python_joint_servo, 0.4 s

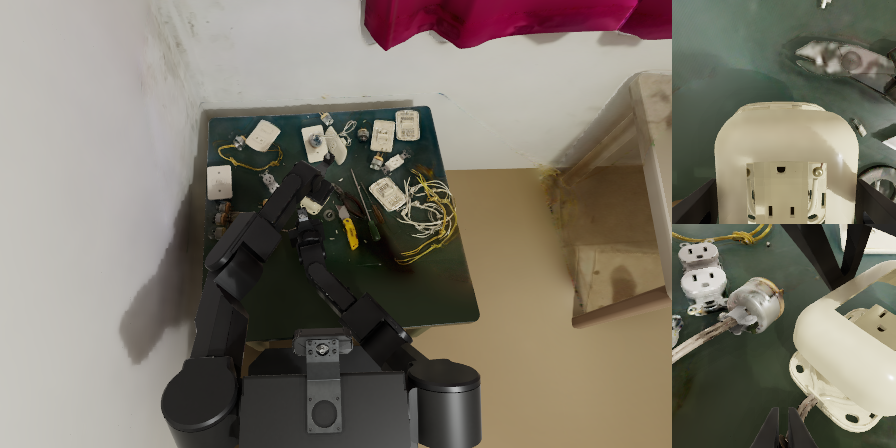R joints -21 -8 41 -66 -9 -29 24, 528 74 25, 87 20 -45, 23 -97 0, 5. L joints 57 -2 -55 41 44 -6 -72, 598 30 49, 16 -13 -98, -59 -81 1, 66. Camera 23 -14 1238, 37 -1 -93, -2 -100 0
right.servo_j([-0.370, -0.145, 0.723, -1.155, -0.160, -0.501, 0.421])
right.gripper.move(0.005)
left.servo_j([0.991, -0.031, -0.961, 0.712, 0.770, -0.100, -1.255])
left.gripper.move(0.066)

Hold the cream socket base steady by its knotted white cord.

right.servo_j([-0.376, -0.137, 0.752, -1.121, -0.204, -0.524, 0.383])
right.gripper.move(0.004)
left.servo_j([0.984, -0.031, -0.973, 0.695, 0.762, -0.109, -1.234])
left.gripper.move(0.050)
